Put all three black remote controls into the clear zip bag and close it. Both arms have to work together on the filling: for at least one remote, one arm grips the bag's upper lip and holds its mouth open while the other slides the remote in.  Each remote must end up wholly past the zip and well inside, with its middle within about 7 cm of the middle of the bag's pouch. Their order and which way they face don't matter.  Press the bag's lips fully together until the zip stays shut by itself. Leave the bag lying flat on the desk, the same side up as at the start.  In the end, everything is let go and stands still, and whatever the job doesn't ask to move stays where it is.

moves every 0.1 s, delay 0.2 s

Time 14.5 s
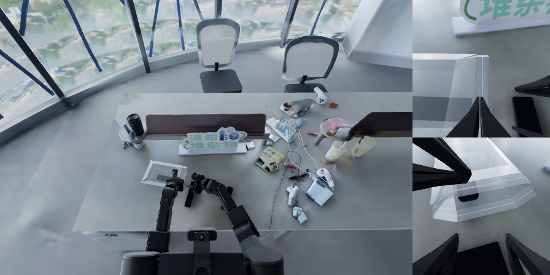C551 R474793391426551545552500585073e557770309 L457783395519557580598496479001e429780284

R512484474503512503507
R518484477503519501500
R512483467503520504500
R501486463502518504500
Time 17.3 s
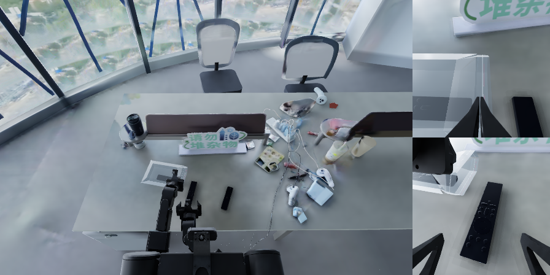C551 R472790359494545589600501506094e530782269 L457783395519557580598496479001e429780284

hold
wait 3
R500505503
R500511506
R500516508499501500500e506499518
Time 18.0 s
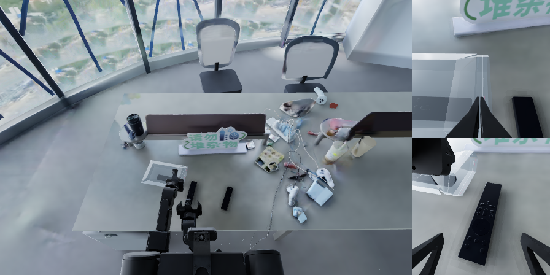C551 R473790360495544590600501506094e531782270 L457783395519557580598496479001e429780284

R500517508e507499522
R496513508501498497500
R495515505
R495511501
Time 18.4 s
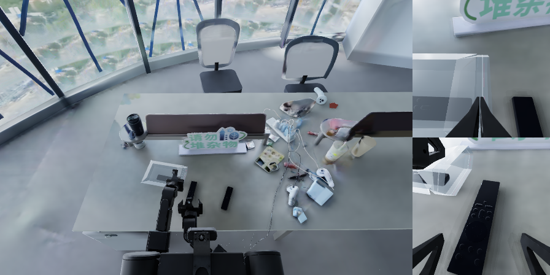C551 R474796364497544590600500504094e532782275 L457783395519557580598496479001e429780284

R496504499e500499507
R496498499e500499507
R494497500
R496500498500500501460
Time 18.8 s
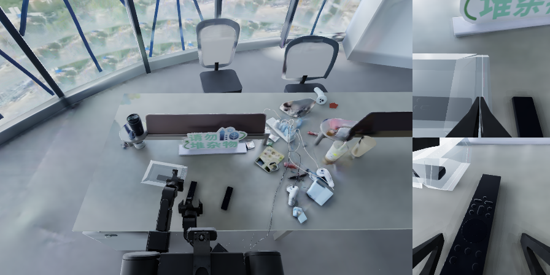C551 R474798365497545589600500504094e532782277 L457783395519557580598496479001e429780284

R496501497499500501460
R496501497499499501460
R496500498500499501460
R498500499500500500460
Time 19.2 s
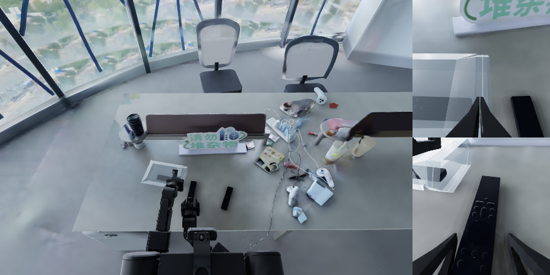C551 R473799365497545589600500504044e533782277 L457783395519557580598496479001e429780284

R498500499500500500464
R498500499500500500464
R500500499500500500464
hold
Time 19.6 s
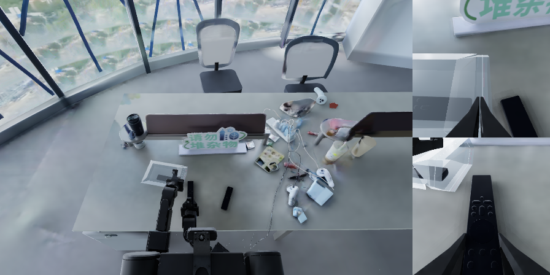C551 R473799364496545589600500504038e534782278 L457783395519557580598496479001e429780284

hold
R505481503500496500490
R511462506500493500490
R524463513502487501490
R534469522505484502490e567494528
R541481523504483501490e573489527
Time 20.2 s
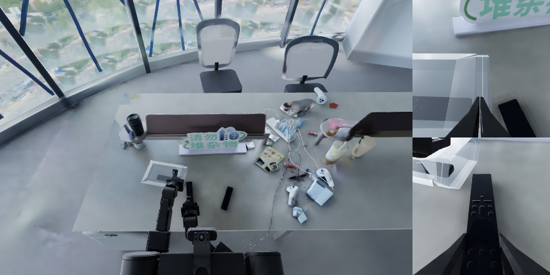C551 R474793364486549586599500516038e542781281 L457783395519557580598496479001e429780284

R541483523505482500490
R534483520503482502490
R535481524504483501490
R533481527505484500490
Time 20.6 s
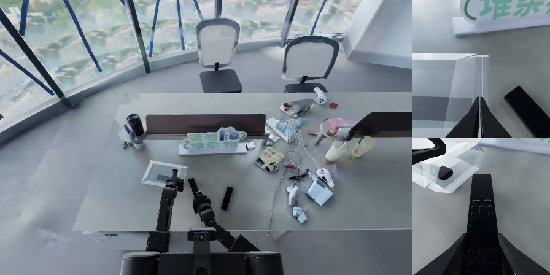C551 R486793370461550577590502543038e566776290 L457783395519557580598496479001e429780284

R531483526504483500490
R527488526503483500490
R529494529502484498490
R528497530501485498490
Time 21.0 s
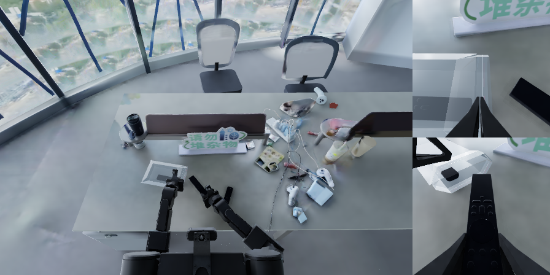C551 R494789376439547564574503567038e584767298 L457783395519557580598496479001e429780284

R526497531501485498490
R523498529501484497490
R521500528500484497490
R516501521500492498490
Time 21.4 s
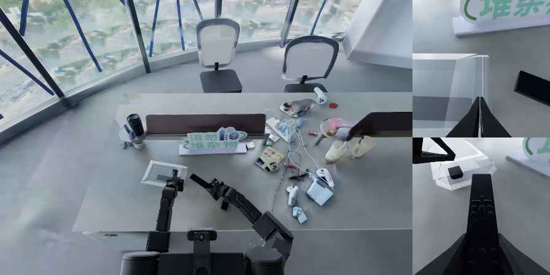C551 R500788384425547546553501585038e592756309 L457783395519557580598496479001e429780284

R515501522500494498490
R510500514500489499490
R512498522501491498490
R510494521502497499490
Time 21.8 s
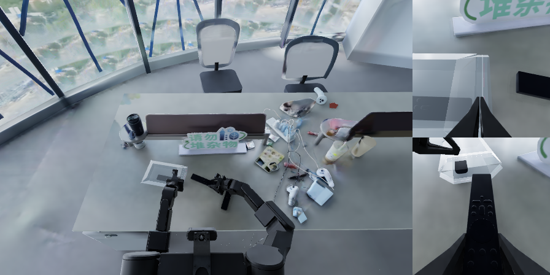C551 R504790388418549531536502593037e593748317 L457783395519557580598496479001e429780284

R503497513501497499490
R496499505500493500490
R497497511501493500490
R500493515501494500490
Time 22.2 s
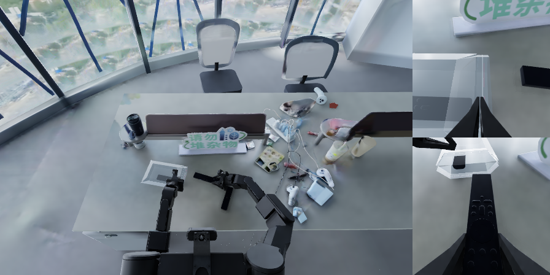C551 R507790392417549525530502596037e591743324 L457783395519557580598496479001e429780284

R501494514501494500490
R500497511501495499490
R499497509
R497495505
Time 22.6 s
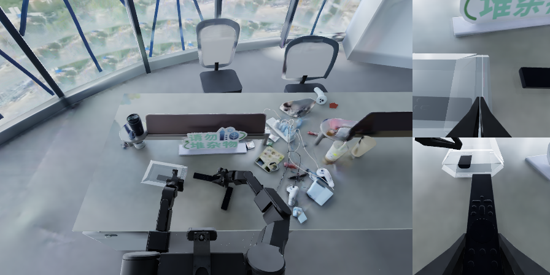C551 R508789396415549518521501598037e588739329 L457783395519557580598496479001e429780284

R496495503
R495494502
R495494502
R495495502
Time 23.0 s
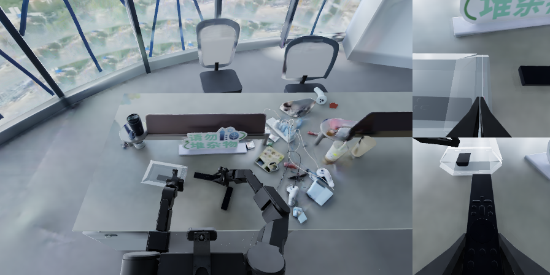C551 R509790397415550518522501598037e587738330 L457783395519557580598496479001e429780284

R495495502
R497496501
R499497501
hold
hold
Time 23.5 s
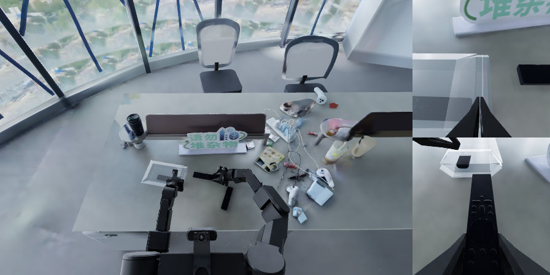C551 R508789397415550518521500598037e585738331 L457783395519557580598496479001e429780284

R485500503
R470501505500500501490
R463501505
R463503505
R470507507500501500490
R474508507
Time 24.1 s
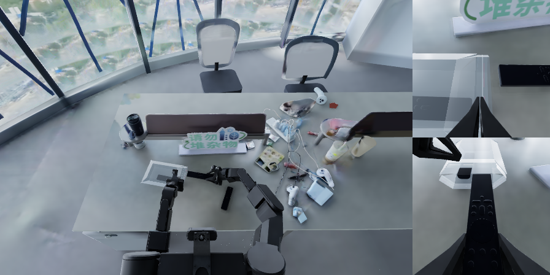C551 R495788398414547517519500598037e578739334 L457783395519557580598496479001e429780284

R470508506
R467508508
R470507508
R470508507
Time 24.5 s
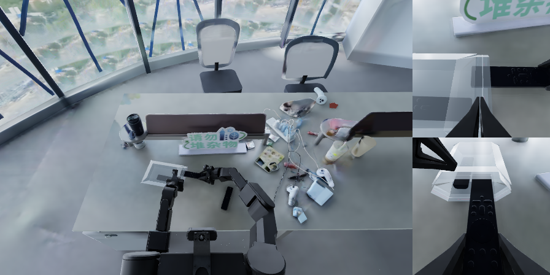C551 R482790401414547518520500598037e568739338 L457783395519557580598496479001e429780284

R470509509
R472509509
R470508508
R470511509
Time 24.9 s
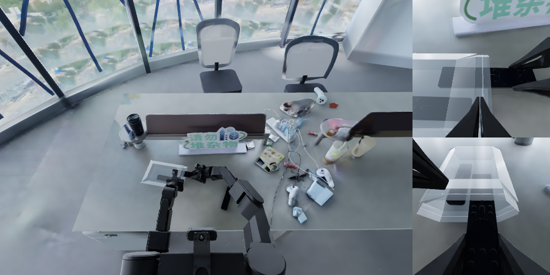C551 R469791404413547517520500598037e553737342 L457783395519557580598496479001e429780284

R474511509499502498490
R487509505498502498490
R502508503498502498490
R507506502499501499514
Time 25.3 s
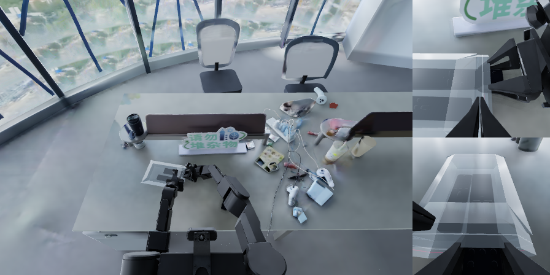C551 R457793406413547518520500598037e539732346 L456783395519557580598496480001e429780284

R505504502500501499512
R504503502500501498511
R503503500
R502501500
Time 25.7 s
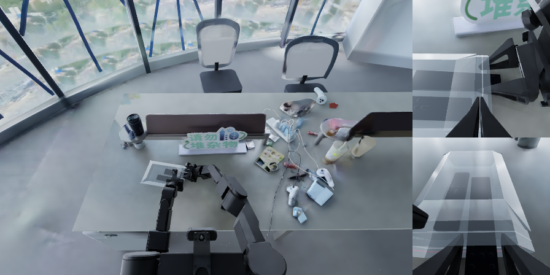C551 R459794406414548518521501598047e537731346 L456783395519557580598496480001e429780284

hold
hold
R508502497
R515503495
R522503495
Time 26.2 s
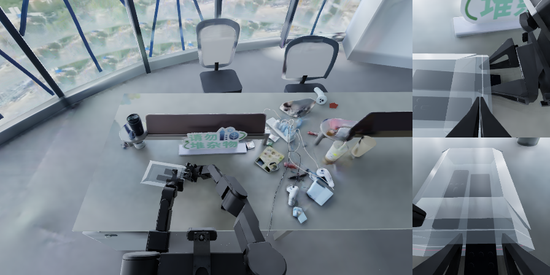C551 R459794406415549518520500598047e540732346 L456783395519557580598496480001e429780284

R524509494
R521507493
R518504492499499500500
R512503494
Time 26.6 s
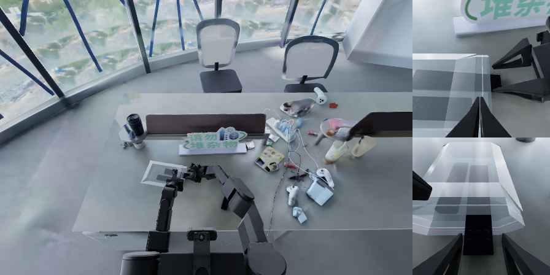C551 R467795405415549518521499598047e547735344 L456783395519557580598496480001e429780284

R506502497
R500502497499501501467
R500502496499501501467
R501504496499500502479
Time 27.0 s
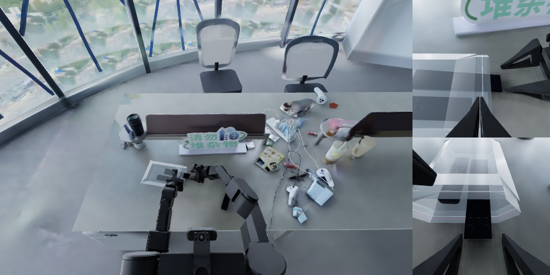C551 R470794405415550518520499598036e551736344 L456783395519557580598496480001e429780284

R503505497
R506507500
R506507500
R505505500
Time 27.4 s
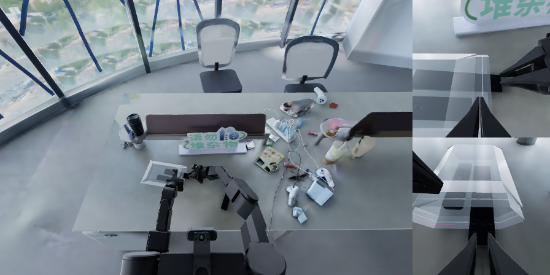C551 R469794404414548517519499598013e551736343 L456783395519557580598496480001e429780284

R503504500
R491501503499502500500
R479500506500504500500
R470498505500504500500
